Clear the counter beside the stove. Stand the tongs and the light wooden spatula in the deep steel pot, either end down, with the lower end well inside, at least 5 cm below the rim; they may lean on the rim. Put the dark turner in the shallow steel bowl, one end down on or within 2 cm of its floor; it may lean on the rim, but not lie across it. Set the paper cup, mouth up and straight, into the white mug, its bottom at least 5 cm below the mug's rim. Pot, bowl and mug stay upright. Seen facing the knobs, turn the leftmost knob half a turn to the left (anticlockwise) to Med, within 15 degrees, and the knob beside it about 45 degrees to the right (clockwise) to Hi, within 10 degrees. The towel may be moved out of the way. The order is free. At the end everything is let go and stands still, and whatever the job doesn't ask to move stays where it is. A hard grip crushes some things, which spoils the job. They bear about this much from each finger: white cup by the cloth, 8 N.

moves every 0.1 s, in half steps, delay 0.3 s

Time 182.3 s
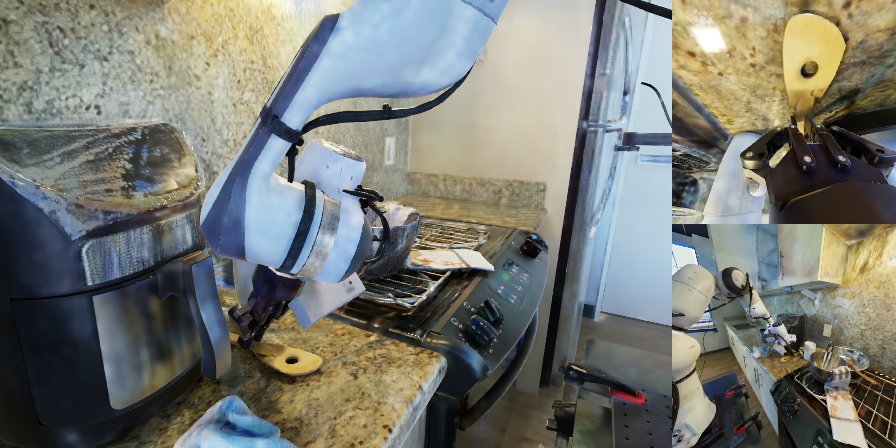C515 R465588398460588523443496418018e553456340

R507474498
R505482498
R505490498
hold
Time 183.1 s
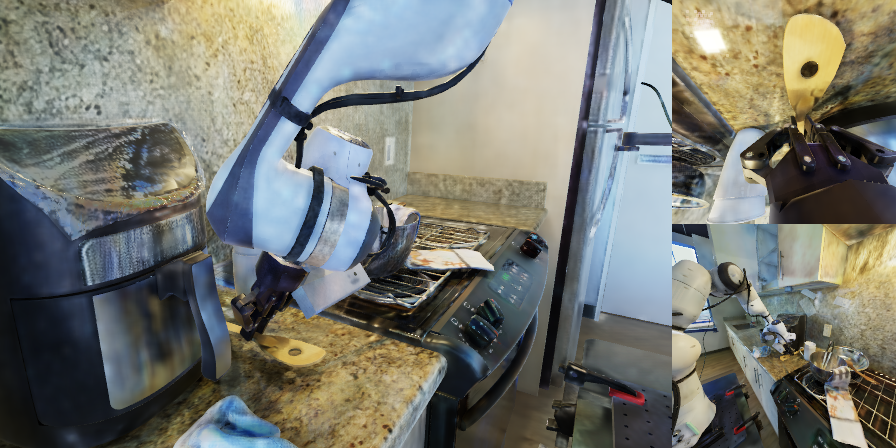C515 R467584398459588523442495418018e556453339

R495504502
R495504502
R495504502
R495504502
R495504502
R496468505
R500430506
R508392503
R519368490
R538354484492500499490
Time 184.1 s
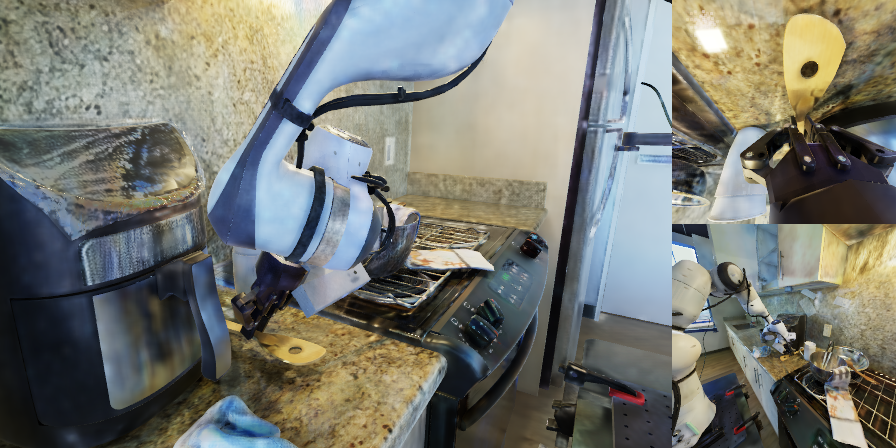C515 R466582399459588525442497418018e557452337

R553352483490500499490
R569360486486500497490
R580372490484500498490
R584394491484498498490
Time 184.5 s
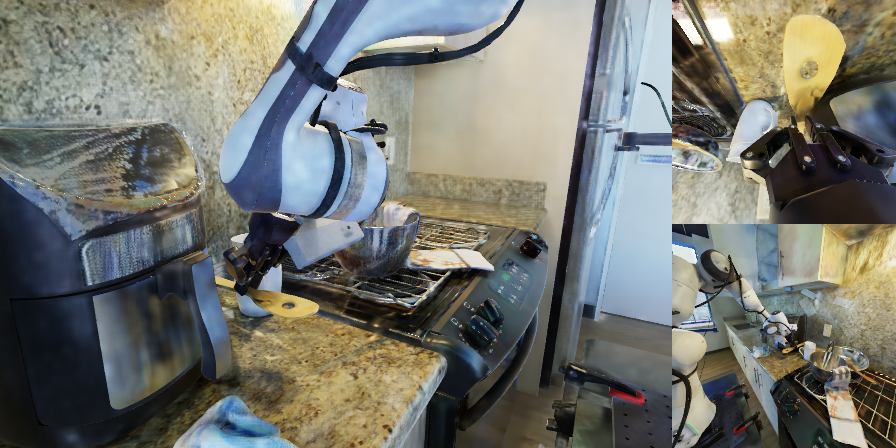C515 R465564403459586530442500419018e563445330

R584412491484498498490
R584430491482498498490
R578444489482498498490
R557466482483496500490
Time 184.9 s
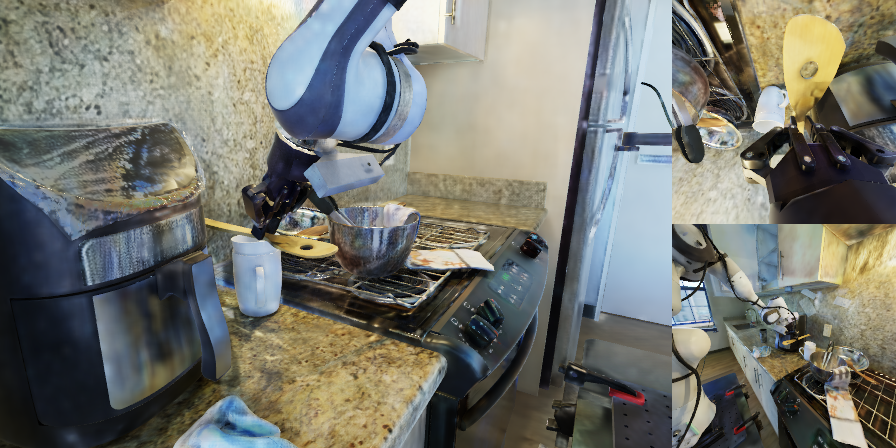C515 R471545406460586531441501420018e576435327

R552478484483496500490
R538490484483496500490
R544480496485496499490
R552474508488496498490
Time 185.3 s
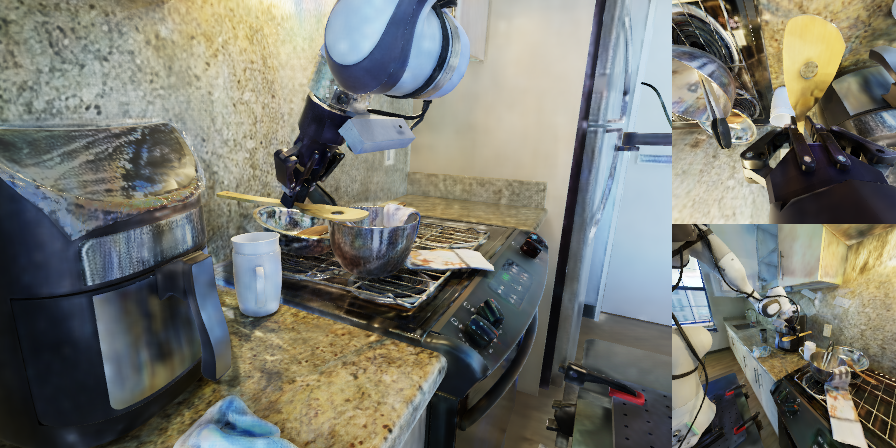C515 R484533409461588529439500420018e592428330

R563464520489496496490
R573462528491498495490
R577458534493500495490
R578460532494500494490
